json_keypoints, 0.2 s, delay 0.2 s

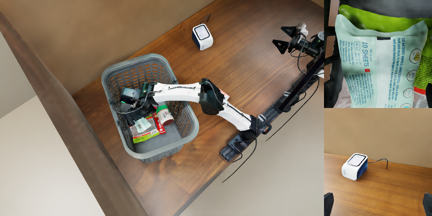R 241 -209 202, 97 23 -1, 23 -97 4, 101. L 395 597 76, 14 20 -97, -3 -98 -21, 99. Camera -71 844 1190, 35 -30 -89, -65 -76 0
{"right": {"points": [124.6, -236.4, 202.7, 227.4, -150.0, 199.4, 255.4, -267.4, 204.1]}, "left": {"points": [377.8, 572.9, 191.9, 392.8, 538.9, 63.3, 396.7, 655.2, 88.0]}}

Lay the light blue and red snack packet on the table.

{"right": {"points": [124.6, -236.4, 202.9, 227.4, -150.0, 199.7, 255.3, -267.4, 204.3]}, "left": {"points": [378.7, 568.8, 180.3, 390.2, 535.3, 50.8, 393.9, 652.6, 76.5]}}
